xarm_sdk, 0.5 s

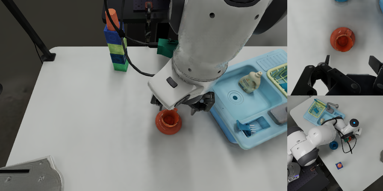R 646 -46 140, 1 0 -100, 18 98 0, 87. Camera 813 -144 558, -46 1 -89, 3 100 0
arm.set_servo_cartesian([645.7, -45.7, 139.7, 179.8, 0.4, 169.5])
arm.set_gripper_position(840)

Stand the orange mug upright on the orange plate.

arm.set_servo_cartesian([633.9, -45.2, 144.6, 179.8, 0.1, 169.5])
arm.set_gripper_position(846)
